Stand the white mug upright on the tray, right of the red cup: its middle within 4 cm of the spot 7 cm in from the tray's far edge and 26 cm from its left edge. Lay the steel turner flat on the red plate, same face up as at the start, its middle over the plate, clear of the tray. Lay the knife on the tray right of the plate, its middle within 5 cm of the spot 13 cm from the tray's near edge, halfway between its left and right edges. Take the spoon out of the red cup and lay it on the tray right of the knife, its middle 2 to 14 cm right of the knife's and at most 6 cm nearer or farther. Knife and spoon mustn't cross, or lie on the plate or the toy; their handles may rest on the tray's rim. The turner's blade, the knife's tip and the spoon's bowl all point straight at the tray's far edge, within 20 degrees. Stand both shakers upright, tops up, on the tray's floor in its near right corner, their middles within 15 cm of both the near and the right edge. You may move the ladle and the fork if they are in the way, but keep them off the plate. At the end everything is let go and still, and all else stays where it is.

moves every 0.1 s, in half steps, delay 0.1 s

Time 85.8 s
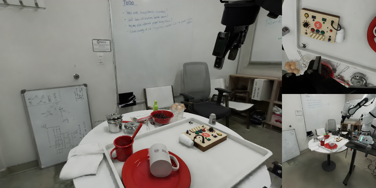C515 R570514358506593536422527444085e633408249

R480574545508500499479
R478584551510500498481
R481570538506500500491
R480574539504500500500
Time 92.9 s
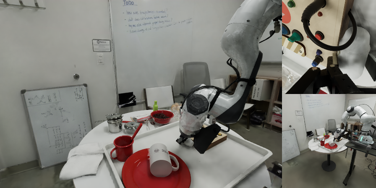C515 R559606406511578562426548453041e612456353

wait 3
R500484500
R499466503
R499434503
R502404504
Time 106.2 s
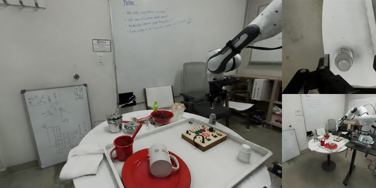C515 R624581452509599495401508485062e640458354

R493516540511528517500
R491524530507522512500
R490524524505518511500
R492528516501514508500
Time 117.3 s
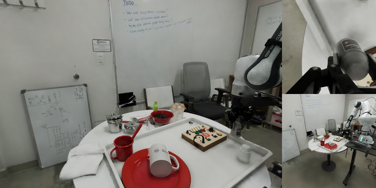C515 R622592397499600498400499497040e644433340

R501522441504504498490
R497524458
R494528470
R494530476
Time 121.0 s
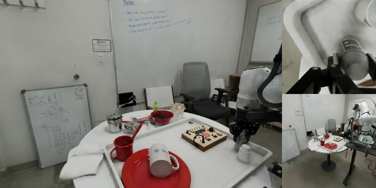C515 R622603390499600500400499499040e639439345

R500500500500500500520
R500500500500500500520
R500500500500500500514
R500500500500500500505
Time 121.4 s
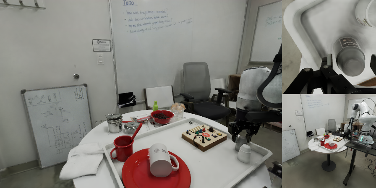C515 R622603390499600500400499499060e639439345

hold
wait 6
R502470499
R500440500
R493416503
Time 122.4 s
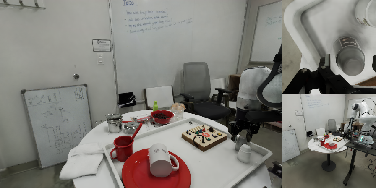C515 R621602390499600501400499499060e639438344

R485404506
R466422517498512501500
R445444525498522501500
R438468528497526503500
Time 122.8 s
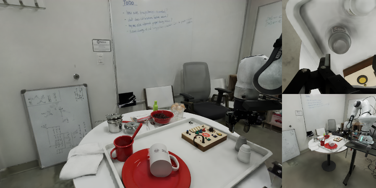C515 R617589394499600502400499503060e639430338

R427484533497528503500
R423494543497530503500
R417498555499534503500
R436502549498526501500
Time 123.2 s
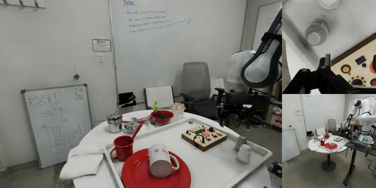C515 R606585397498600502401498516060e635428337

R432508550498526501500
R428512552497528503500
R418514558498532505500
R434518549498526505500
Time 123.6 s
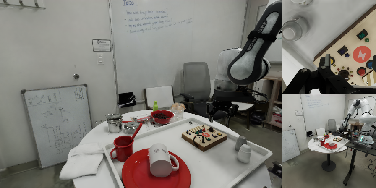C515 R596583403498600503404497528060e630429339

R430520551497526503500
R427520553495530504500
R417520561495532504500
R432520550497526503500e461540532
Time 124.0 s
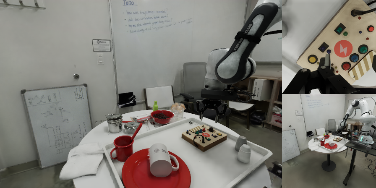C515 R587583408497600503408496540060e625431341

R428522552498526505462e457544531
R427524554497528503462
R422524561497532503465
R437524552497526503474
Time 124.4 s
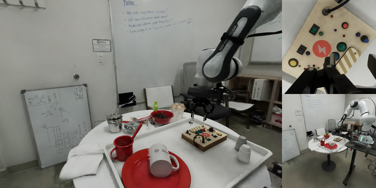C515 R576582414496600504414494551039e619435343

R434526554497526503483
R433528557497530503493
R424530562497534503500
R438528554496526502500
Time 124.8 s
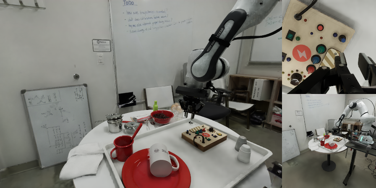C515 R567582419495600505420493559022e614438344

R434530554496526502500
R431532557497528503500
R421532564497532503500
R438532554497526503500
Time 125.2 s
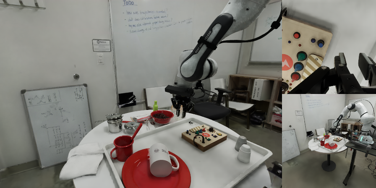C515 R556583425494600505429492570023e608443346

R434534556499528503500
R431536557499530503500
R422536563497534503500
R436534553496526502500
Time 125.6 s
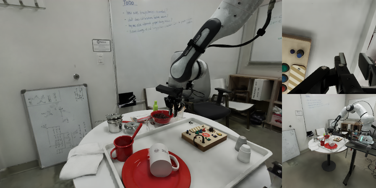C515 R546584431494600506438491578023e602450348

R433536557496526502500
R430538560499530503500
R427538563499532503500
R442536553499526503500
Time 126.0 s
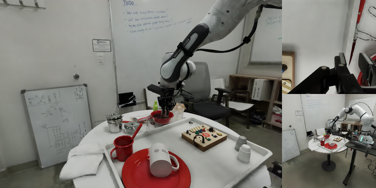C515 R537584435494600507447491584023e597456349

R452548546497520503500
R463556542497516503500
R471560540499514503500
R482554534498512501500
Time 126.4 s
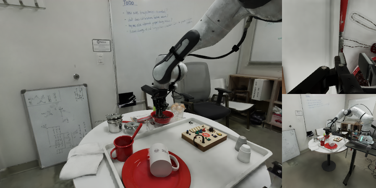C515 R529588440494600507454491588023e592465350

R487552525498510501500
R491550521498508501500
R494546518498506501500
R498546516498506501500
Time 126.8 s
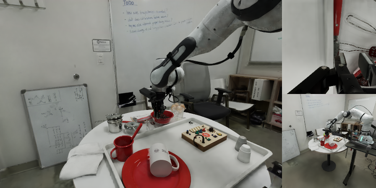C515 R528592442494600508456490589023e590471350

R500544515
R501544513
R501542513
R501536513
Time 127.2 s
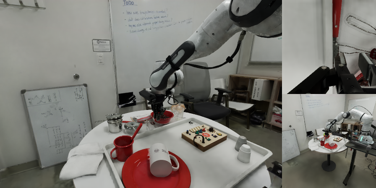C515 R527595442494600508456491589023e590475350

R501530513
R502526510
R502524510
R504524509
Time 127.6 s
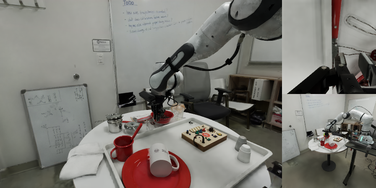C515 R527596442494600508456490589023e590476350

R504524509
R502520510
R498510512
R498500510
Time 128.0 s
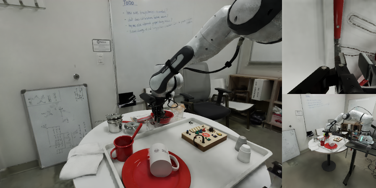C515 R528600443494600506458492590023e589479351

R497494508
R497492503
R500494500
hold
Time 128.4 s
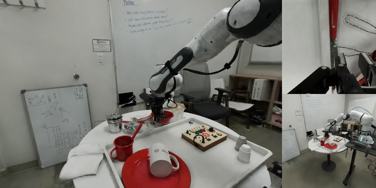C515 R527599444494600507458491590023e589481351

R503500497
R503500497
R503500497
R503500497
R503500497
R503500497
R503500497
R503500497
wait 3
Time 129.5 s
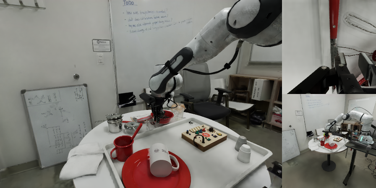C515 R527599444494600507458491590023e589481351

hold
hold
R504502498500500500478
R506506498500500500478
R507510497500500500480
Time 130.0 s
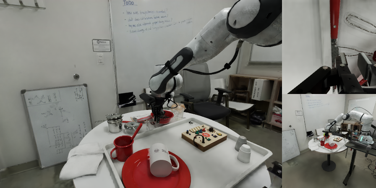C515 R528600443494600507458492591011e589481351

R507512497500500500490
R507514497
R506514498
R504516498500500500500
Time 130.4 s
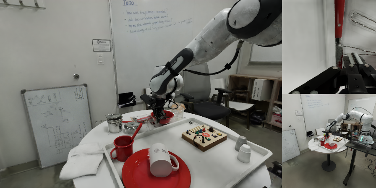C515 R529601442495600505458493591000e589481351

R504518500
R503518501
R502522504
R498526505
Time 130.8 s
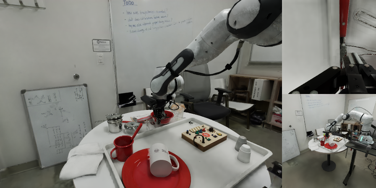C515 R530603441496600505458494591000e590481351

R496526506503500501500
R495528509
R492530512
R491528515
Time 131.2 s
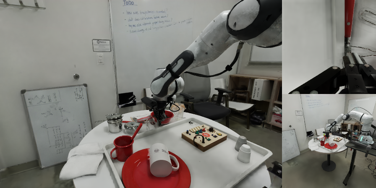C515 R531605440496600504458495591000e590482351

R488528518
R490532517
R489532515
R488534514
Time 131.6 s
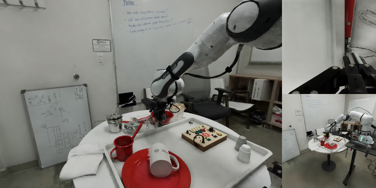C515 R531606441496600504459494591000e590483351

R500500500500500500500
R500500500
hold
hold
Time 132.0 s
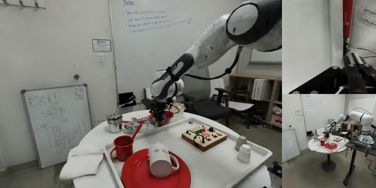C515 R531607441496600505459494591000e589485351

R495500504503500501500
R489500511
R484500518505500502500
R478500525508500503500
R472502531510500504500
R469504535511500506500
R474510531510500504500
R479514526508500503500
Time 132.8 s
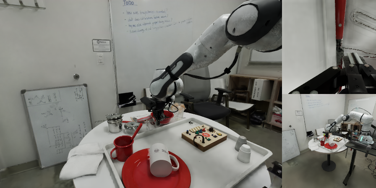C515 R529605443495600507459492591000e589485350

R483498522508500503500
R486482519508500503500
R476468504503500507526
R465460489499500513526
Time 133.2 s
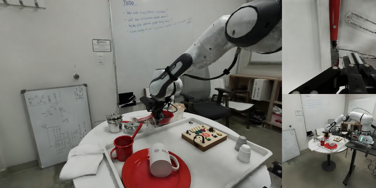C515 R527604445494599508459490590001e589486350

R459462474495498515523
R462470466494498518514
R470478469494498516506
R478484473495496513500
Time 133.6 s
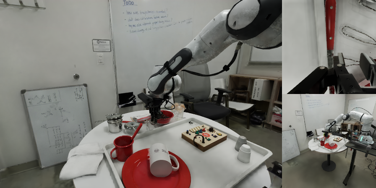C515 R522600442489599507460489591026e589482350

R485488480496496510500
R485490485498496512500
R483492485498496512500
R482492484498496512500
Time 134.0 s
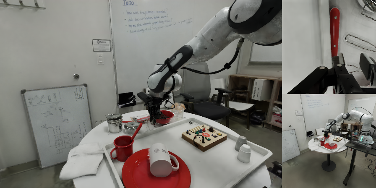C515 R520598439485599504459490591026e590479351

R480492484498496512500
R484490487498498510500
R488492492499498507500
R492492497500498506500
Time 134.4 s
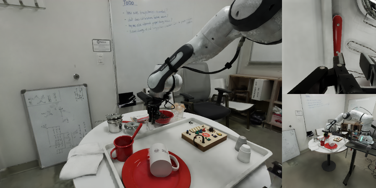C515 R518598437482598502459490591026e591478351

R493494499500498506500
R494494500500498506500
R494494500500498506500
R496494502
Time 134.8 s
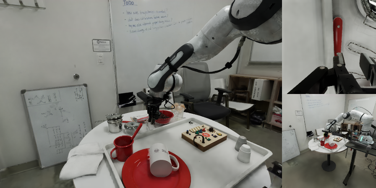C515 R518598437481598502459490591026e591477351

R498496501
hold
hold
hold
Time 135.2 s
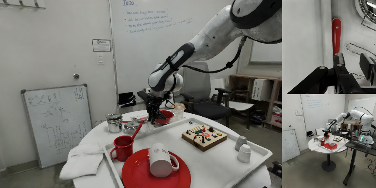C515 R518597437479598502459489591026e592477352

hold
hold
hold
R519508514502500490474
R537516526504500483474
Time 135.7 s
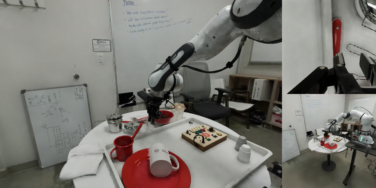C515 R518597437479598502459489591024e592477351

R554524536507502475477
R559526542507502471486
R543522536506502474500
R529530533506502478500
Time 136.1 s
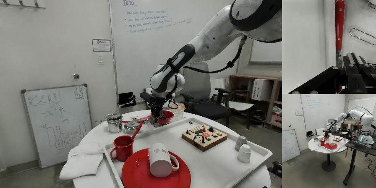C515 R526599440488599504458491590000e591478351

R521538528505504481500
R515536524505504485500
R509540522505504487500
R506540519504504490500
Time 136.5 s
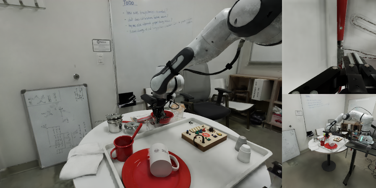C515 R528602442492600504457493590000e590481351

R503538516504504490500
R503532516505504491500
R502530514505504491500
R503528512505504491500
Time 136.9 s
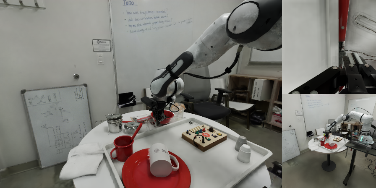C515 R529606442492600504457493590000e590484351

R505528511505504491500
R505530511505504491500
R503524512505504491500
R502520514506504493500
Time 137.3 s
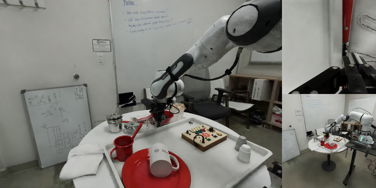C515 R529608441493600504457494590000e590485351

R502518514506504493500
R502516514506504493500
R502516514506504493500
R502516514506504493500
R502514514506502493500
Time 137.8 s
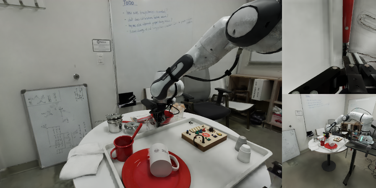C515 R529609441494600505458493590000e589487351

R499508513504502494500
R498500512
R498492510
R499488509
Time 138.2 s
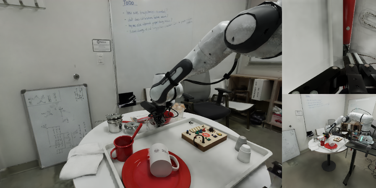C515 R529611442497600506458493591000e588490350

R500488506
R500492504
R500496500
hold
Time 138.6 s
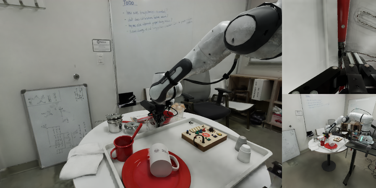C515 R529610443497600507458493591000e588491350

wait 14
R501498497
R502500495
R502502495
R500504496
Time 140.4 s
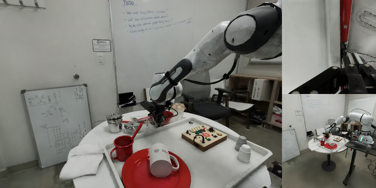C515 R530611442497600506458494591000e588490350

R500504500
R499506503
R499508503
R499510503
R499514503
R499518503
R499520503
R499524503
R499528503
R499530503
R500500500500500500500
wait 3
R496502506503500501500
R489502511
R484502518505500502500
